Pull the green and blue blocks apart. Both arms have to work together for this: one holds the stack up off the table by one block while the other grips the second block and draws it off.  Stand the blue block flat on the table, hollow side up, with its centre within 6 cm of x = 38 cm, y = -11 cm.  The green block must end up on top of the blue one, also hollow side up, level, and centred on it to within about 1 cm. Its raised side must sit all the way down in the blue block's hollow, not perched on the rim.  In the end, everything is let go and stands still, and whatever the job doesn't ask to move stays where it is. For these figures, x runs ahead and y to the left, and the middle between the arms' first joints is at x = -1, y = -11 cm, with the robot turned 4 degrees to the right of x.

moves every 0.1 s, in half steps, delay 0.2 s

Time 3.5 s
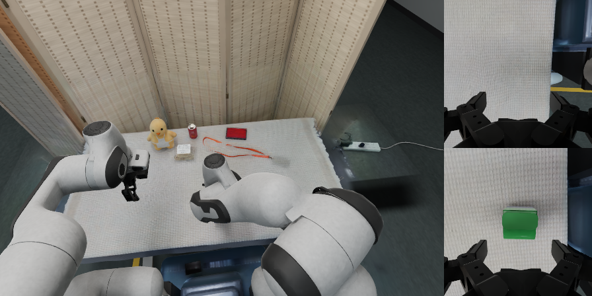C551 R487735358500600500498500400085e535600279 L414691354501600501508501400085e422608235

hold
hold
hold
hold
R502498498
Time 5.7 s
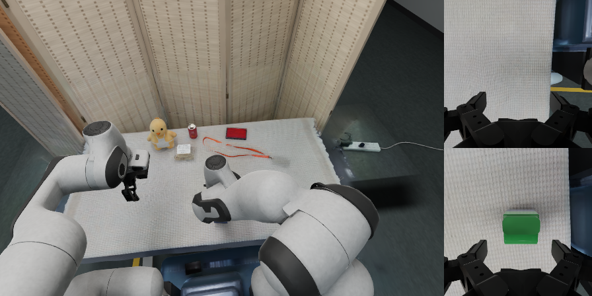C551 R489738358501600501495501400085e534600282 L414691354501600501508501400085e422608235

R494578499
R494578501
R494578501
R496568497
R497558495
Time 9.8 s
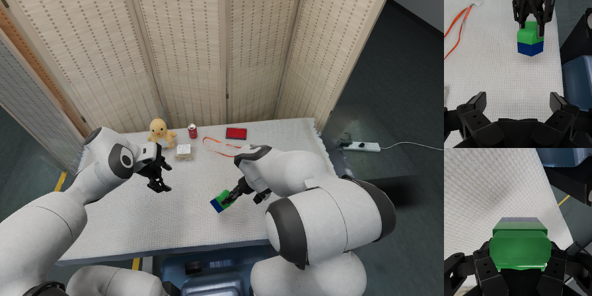C551 R495733363432572489457448427060e541600290 L443696366550586507511502401085e412603249

R483438536473520551490 L567534527502500468500
R482440540471518553490 L567534525502500468500
R484440544471518553490 L567534525502498468500
R485440548471516553490 L567534525502498468500
R487440551469514552490 L565534527502498470500
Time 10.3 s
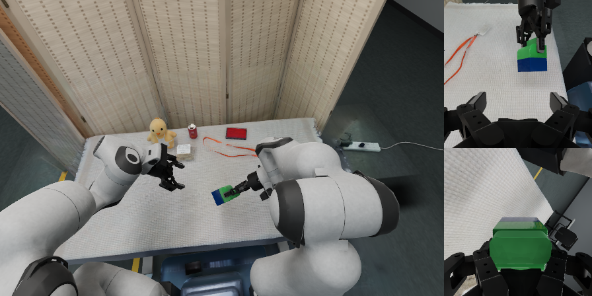C551 R498724366413548487465424446060e545602299 L457699371570571509511502401085e410601259

R489440553469512552490 L565534527502500470500
R490438555469512552490 L567532527502500470500
R491442553471510551490 L567530527500500470500
R489444551473508547490 L563526527500500472500
R486448544480506540490 L551522525499500478500
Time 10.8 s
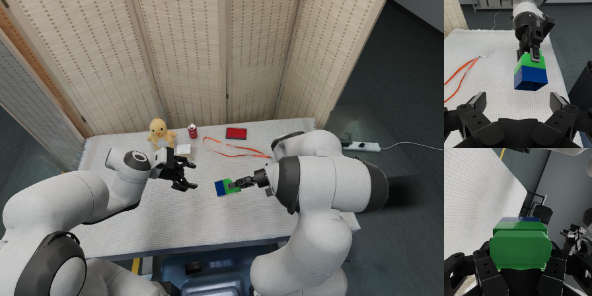C551 R500720372403522486483407468060e549607313 L469702373582556511512502401085e411600269

R484450540482506540490 L543520524501500478500
R485448538483506538490 L537516521501502478500
R485446536485506536490 L532514518503502478500
R485448534490504531490 L526514516502500484500
R487448535489504533490 L524512515500500482500
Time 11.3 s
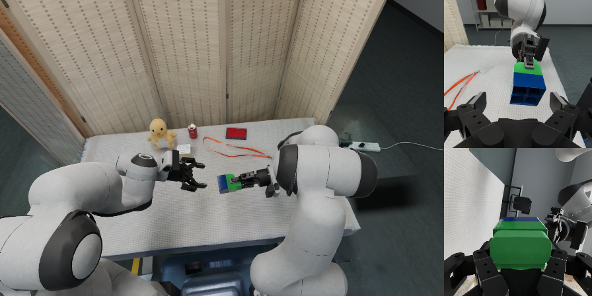C551 R501719375401503486499401486060e552614324 L477705375589544511512500401085e414600278

R487446535487504537490 L524510513501500480500
R487446535485504538490 L524510513501500478500
R487448535484504540490 L522514515501500476500
R487450535482502540490 L520516515501500476500
R487452535489504533490 L516514516502500482500
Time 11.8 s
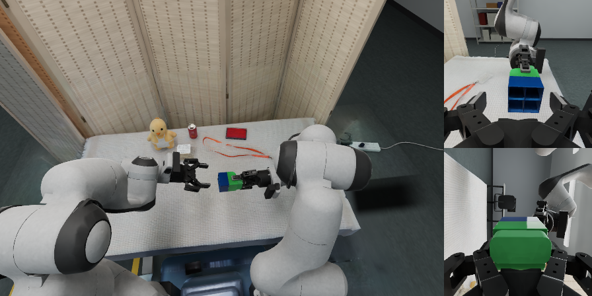C551 R502717376401490486510401498060e554619331 L480705375593534511512500401085e416600283

R485452532496504526490 L510514515501498490500
R485450532504504519490 L506510515
R484446530508506517490 L506506513
R484442530508506515490 L507504511
R484444528508506515490 L507504511
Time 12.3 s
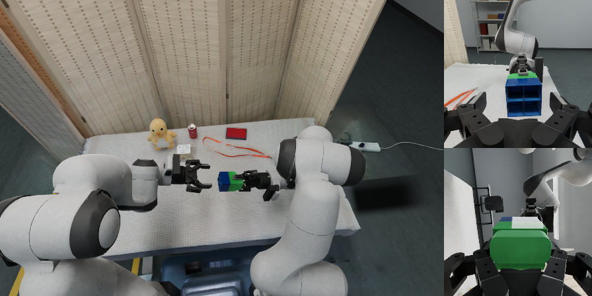C551 R502718376403480487519402507060e556624336 L482706376595528511512499401085e418601288

R487452522507504511490 L505506509
R492468513505502507490 L503508506
R497480506 L503506505
R500488500 L502504502
R503494496
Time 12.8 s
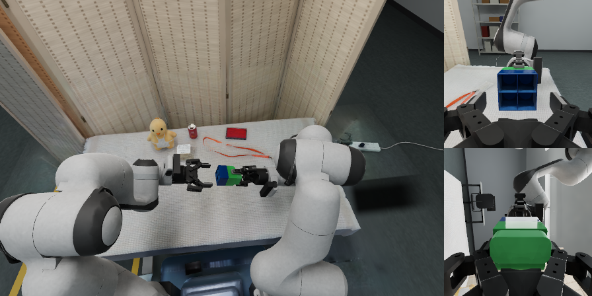C551 R500712380404473488526404504060e556624336 L482706377596526512513500401085e419601289

R501498496
R499500494 L498496498
R499502494 L498496498
R497502494 L498496498
R499502496 L500496498
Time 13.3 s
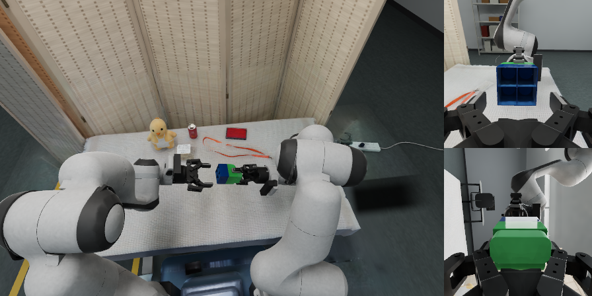C551 R501711381404473488527404503060e556624336 L482707378596526512512499401085e420602290

L500496498
L500496498
L500496498
L500496498
L500496498
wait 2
L518498498
L536498501
L558504504
L572512508
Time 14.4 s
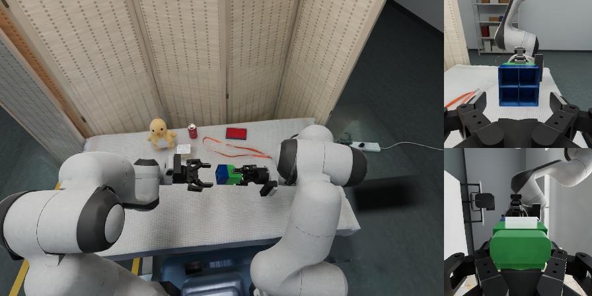C551 R500711380404473488526404504060e556623335 L483707378596526512512499401085e420602290

L563520509
L549528511499500508500
L526530514499498508500
L510530515499498508500
L502528516499498506500
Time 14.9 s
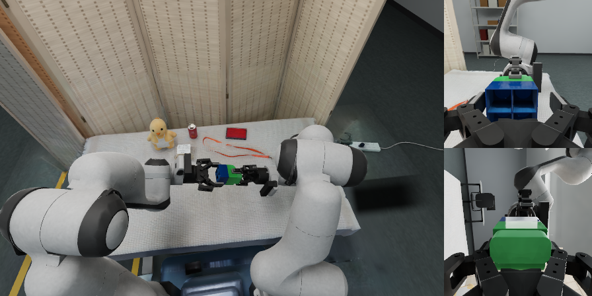C551 R500711380404474488526404504060e556623335 L494705377596524511512499401085e422602290

L502526514499498506500
L502524514499498506500
L500524512499498506500
L503522510499498504460
L503516508500500502460
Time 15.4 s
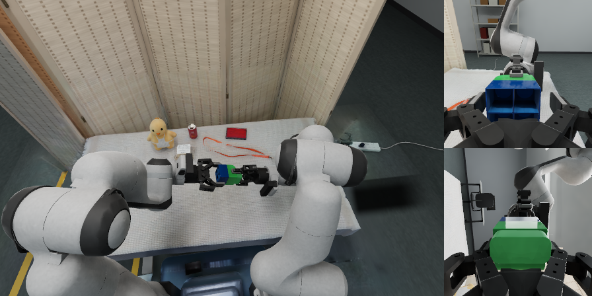C551 R500711380404474488526404504060e556623335 L494706378596525512512499401085e423602291

L501510504500500502460
L499502504500500500460
L498498498500500500460
R498498498 L498496498500500500460
R498498498 L498496498500500500460
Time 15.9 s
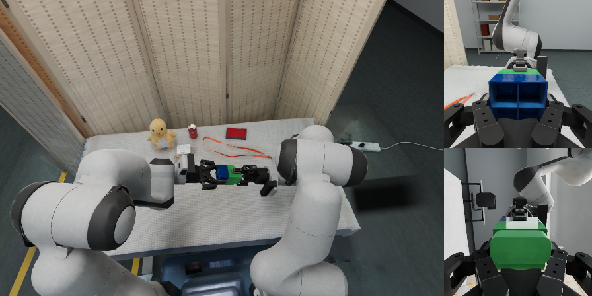C551 R501712380404474489526403504060e556623335 L495709379596527512513499401060e424603293

R496498497 L498496498
R498498498 L498496498
R498498498 L498496498
R498498498 L498496498
R498498498 L486494496
R498498498 L475490495
R498498498 L453484492
R499498496 L433478487
R503498496 L409472484
R508498499 L393466483
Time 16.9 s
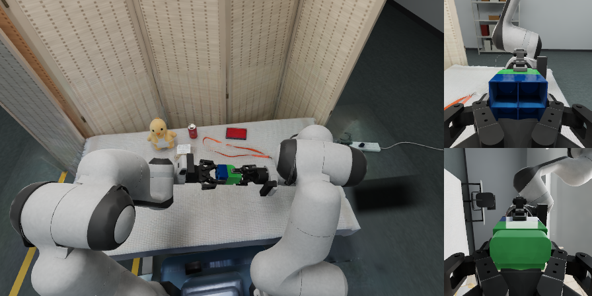C551 R500711380404474488526403504060e556623335 L494709379596527512512499401060e424602293

R512500498 L398482480499498510490
R512502500 L413500472495500520490
R512504500 L447524462492502531490
R508504497 L467544459490502543490
R505504497 L481554461489504549490
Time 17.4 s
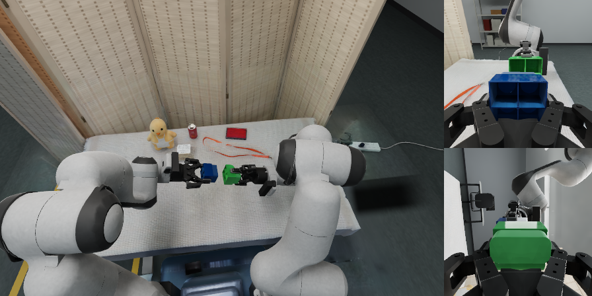C551 R500711380404473489527404504060e556623335 L476710380593535514514501401060e419601289

R501502496 L489560462489504551490
R499502496 L493560465491504551490
R496502497 L492564467491502551490
L490564468491502553490
L490568470491502553490
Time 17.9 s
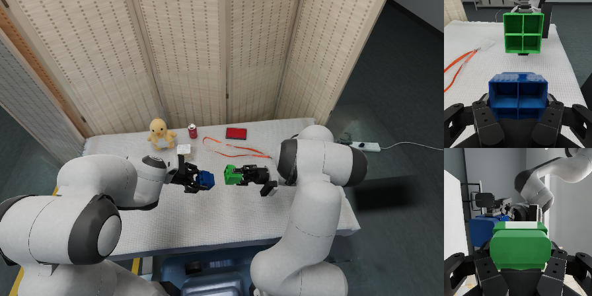C551 R501711380404473489526404504060e556623335 L473721378579561511514501401060e420601286

L489570474491502553490
L489576478491502553490
L489584480488502555490
L488588484488502555490
L489590488490500555490
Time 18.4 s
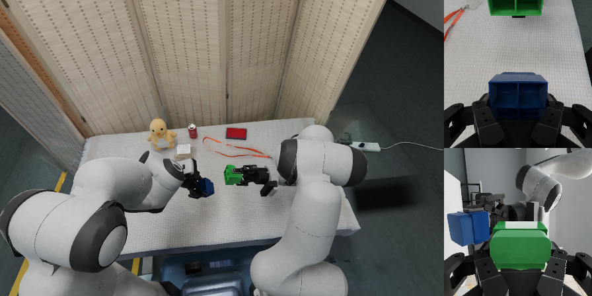C551 R501711380404473488526404504060e556623335 L472733375552585508513501401060e425601288

L491590493490500555490
L492588497492500555490
L496586499493500554490
L497564506495500538490
L495558509498500532490
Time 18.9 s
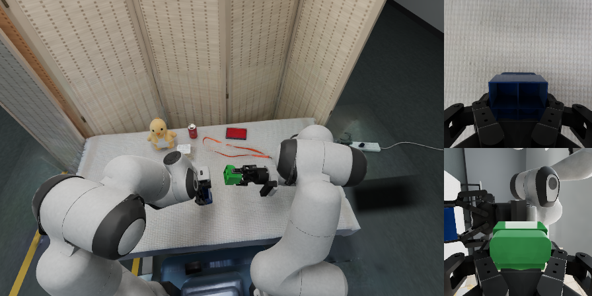C551 R500711380404473488526404504060e556623335 L470746372523597502512500401060e431604295

L488552513498500530490
L486544512498498528490
L490540511499498520490
L491536509498498512490
L489528509499500508490
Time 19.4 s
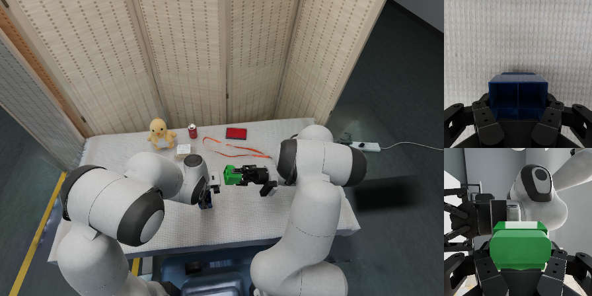C551 R500711380404473488526404504060e556623335 L471756372505600500512500401060e438608302

L487526508501500506490
L489524509
L491526509
L491522507
L493522507
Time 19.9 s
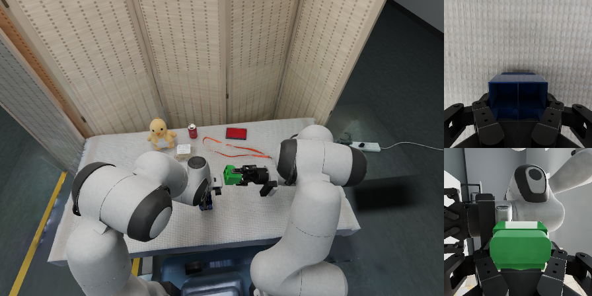C551 R500711380404474488526404504060e556623335 L471760372502600500512500401060e441610305

L493520507
L495516507
L495514507
L495514507
L495514507
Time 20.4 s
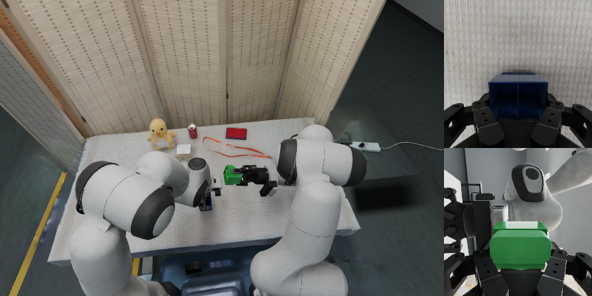C551 R500711380404474488526404504060e556623335 L470761372501600500512500401060e442611306

L495514505
L495514505
L495514505
L495514505
L497508504
L498502500500500500490
L498502500500500500525
L498502500500500500525
L498502500500500500525
L498502500500500500521
L498502500500500500508
hold
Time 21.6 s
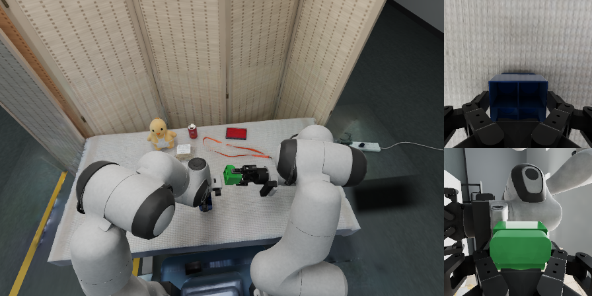C551 R500711380404474488526404504060e556623335 L470762372501600500512500401085e442611306

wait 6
L502476500
L502454500
L502428500502500488500
L501404496501500478500
L499388492501500464500
L498382484502500456500
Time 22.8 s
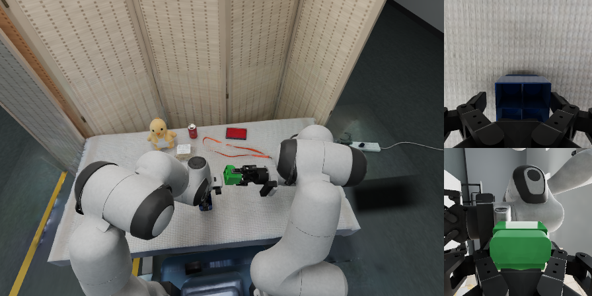C551 R500711380404474488526404504060e556623335 L472758375505600502512502401085e440609303

L497382475503500450500
L500386470503500448500
L506388469503502448500
L512390471503502446500
L517390476503502446500
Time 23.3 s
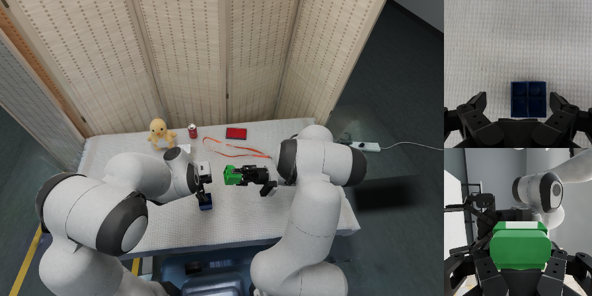C551 R500711380404474488526404504060e556623335 L472739377534594506513501401085e429603293

L521392479504502444500
L525394481504502444500
L531394482506502444500
L540398485506502442500
L550402489506502442500
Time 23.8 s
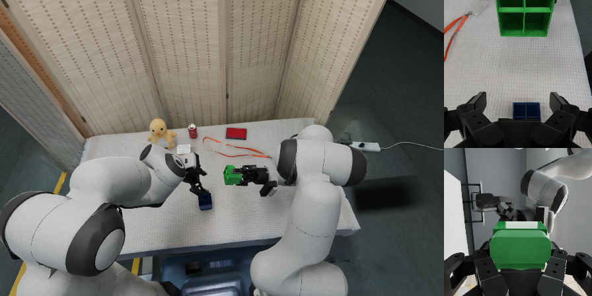C551 R500711380404474488526404504060e556623335 L476723378562578509514501401085e422600284

L552420489505502446500
L547440492505502452500
L543454494503502460500
L533468494502502470500
L529482494500504472500
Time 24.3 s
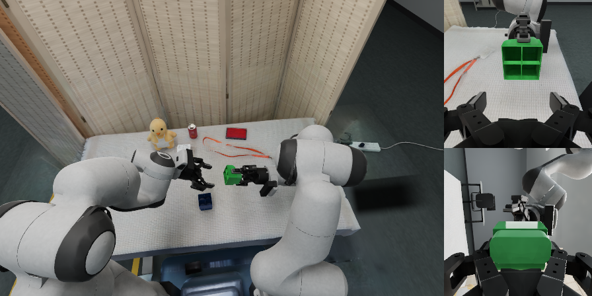C551 R500711380404474488526404504060e556623335 L483711379581557512514501401085e419600282

L527490494500504470500
L527494496501504466500
L523498497500502470500
L522500499500502468500
L522498499501502464500
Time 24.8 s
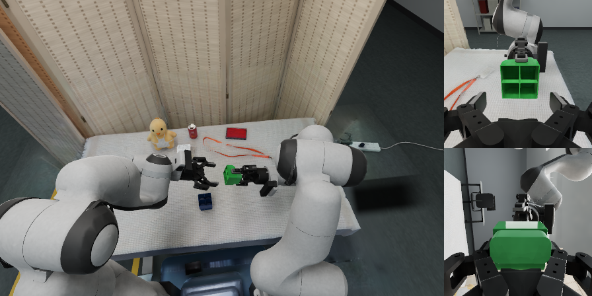C551 R500711380404474488526404504060e556623335 L488708378590541513514501401085e420601285

L518496500502502472500
L510498499500502482500
L506494501499502490500
L508486501499502490500
L508482501499502490500
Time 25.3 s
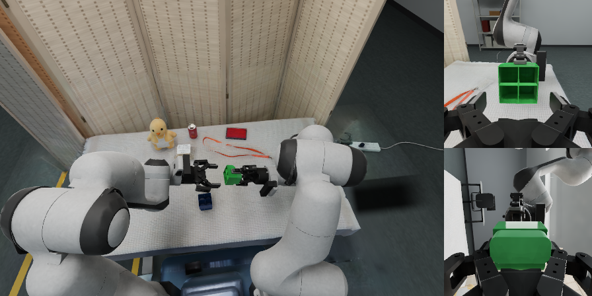C551 R500711380404474488526404504060e556623335 L490710378594530513514500401085e422602291

L506484499499502492500
L504492499499502494500
L504496499
L504500499
L504502499
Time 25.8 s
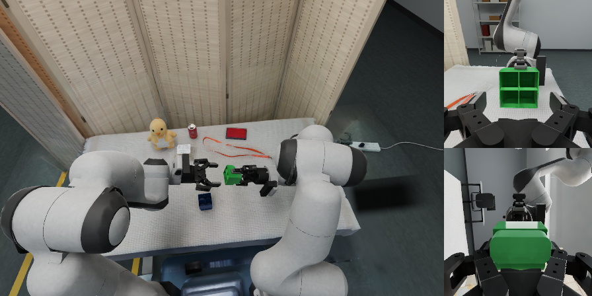C551 R500711380404474488526404504060e556623335 L490708379596527512513500401085e422602291

L504504499
L504502501
hold
hold
hold
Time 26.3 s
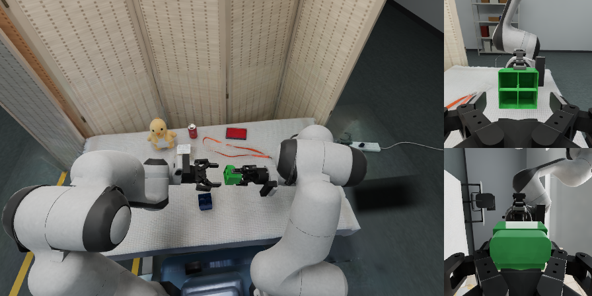C551 R500711380404474488526404504060e556623335 L491708378596526512512499401085e422602292

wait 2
L516506500
L532510502
L550516505
L564522507
L557524508
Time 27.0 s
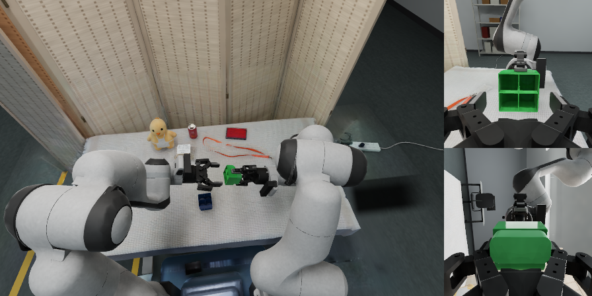C551 R500711380404474488526404504060e556623335 L493708379596525512513499401085e423602293

L548524506
L525518507
L511512506
L501506506
L499504504
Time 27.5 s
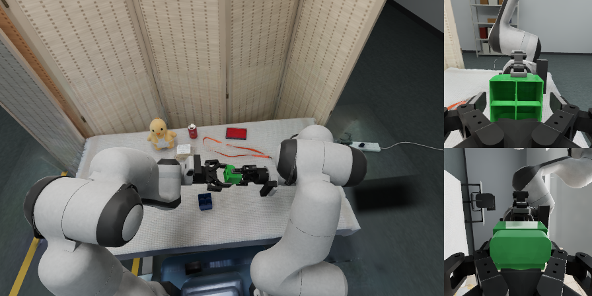C551 R500711380404474488526404504060e556623335 L502711379596524511512498401085e427604296

L500504502
L500504502
L500502500501498504460
L500500500502498502460
L498496500502500500460
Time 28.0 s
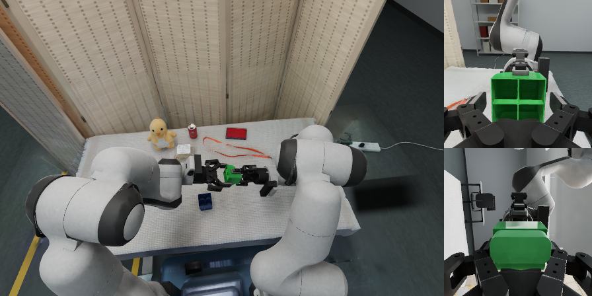C551 R500711380404474488526404504060e556623335 L502711380596526512512499401085e428604297

L496494499500500500460
L496494499500500500460
L496494499500500500460
L496494499500500500460
L496494499
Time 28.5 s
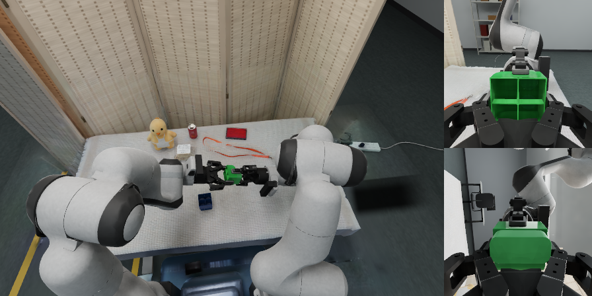C551 R500711380404474488526404504060e556623335 L502712380596527512512499401060e428604297

L496494499
L496494499
L496494499
R500500500500500500525 L496494499
R502500500500500500525 L496494499
R502500498500500498525 L496496497
R502500498500500498519 L498496498
R502500498500500498507 L501500492
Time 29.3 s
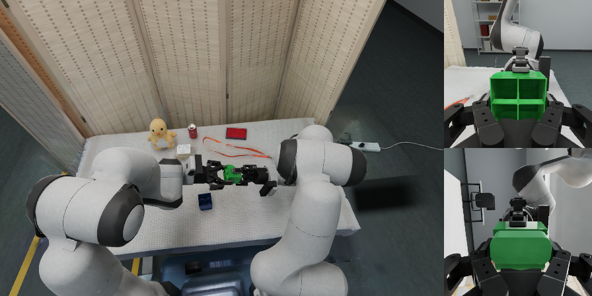C551 R500711380404473488526404503072e556623335 L502711380596526513513500401060e428604297

L506506489
L506508489
L506508489
L504508488
L503508492
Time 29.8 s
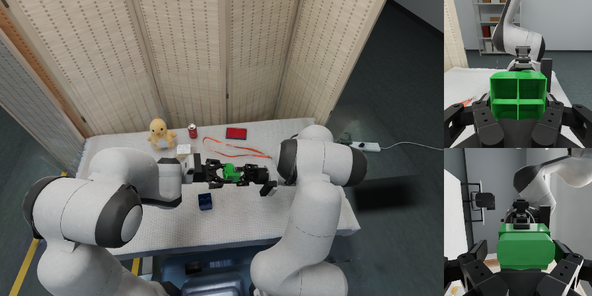C551 R500711380404474489526404503085e556623335 L501710381596526513514500401060e427604296

L503506494
hold
R522504499 L482498500
R542508502 L462492499
R564510505 L438488496499498510490
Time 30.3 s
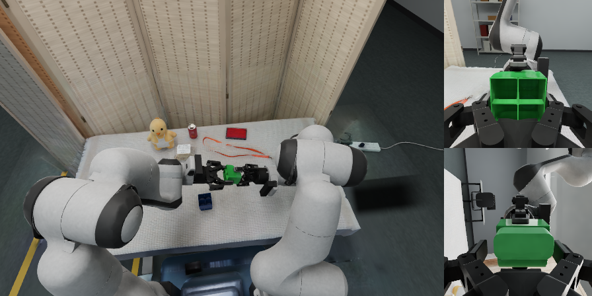C551 R501711380404474489526403503085e557623335 L502711379596527511512499401060e427603295

R580512505 L420482493497498520490
R588508508503496490500 L410478492498496532490
R589506510502494482500 L409474488497496540490
R585498510504492468500 L411482484496496544490
R580490509504492456500 L416492480496496546490
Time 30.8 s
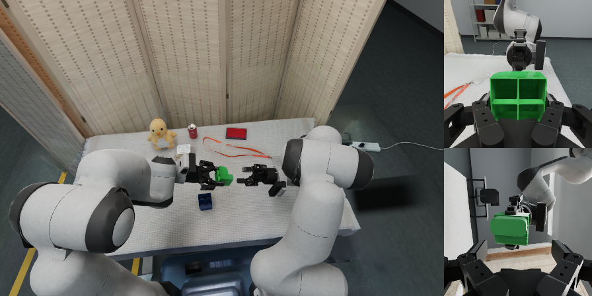C551 R511713381403478492522402502085e560623334 L491712379591540509511498401060e423602291

R566478507503492446500 L424514478495496548490
R554466505504492440500 L433534477495496548490
R534464501504492444500 L448554479495496550490
R519468496503494448500 L460568480493498550490
R501480490501496464500 L474578484493498550490
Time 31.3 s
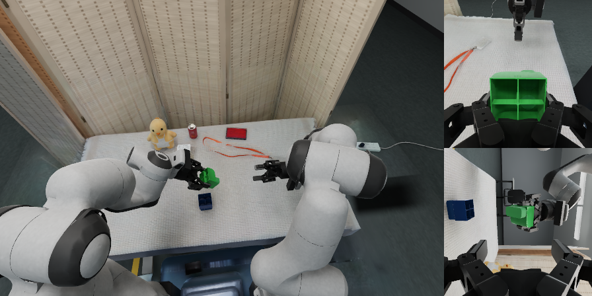C551 R526713384401504491496400498085e560617326 L476714376574567508513498401060e418600280

R494490485499496480500 L482582487493498550490
R493500481495496489500 L487588492493498550490
R496508483495496495500 L490590497492498547490
R500510486495496495500 L494580501493498537490
R499506490495496495500 L495572503491498535490
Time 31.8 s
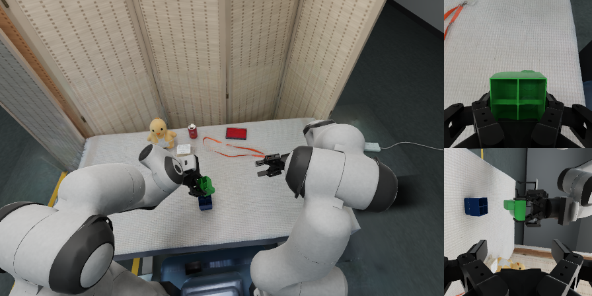C551 R528709384403522491479402495085e556609316 L472727373546589507514500401060e421600280

R499502494497496495500 L495564507491498533490
L497554510494498531490
L500542512495498524490
L502538514495498524490
R502496502 L500538514494498527490
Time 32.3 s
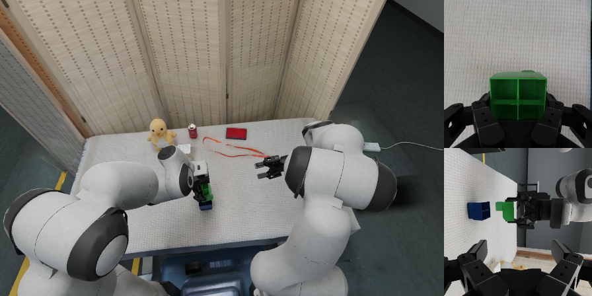C551 R527711383403523488477403497085e556609316 L471735372526596504514500401060e425601286

R504496503 L500538514494498529490
R504496503 L504534513495498524490
R502498502 L505534511493498525490
L503534508490498531490
L501530506491496525490
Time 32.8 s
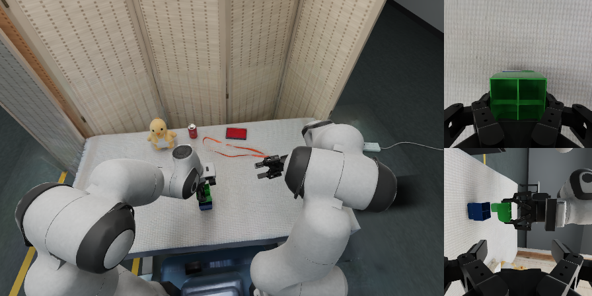C551 R527710383403523488477403497085e556609316 L470738372512599504515502401060e427602289

L505526509490496515490
L503522508493498507490
L497520508493498505490
L495518505493498505490
L497516506493498505490
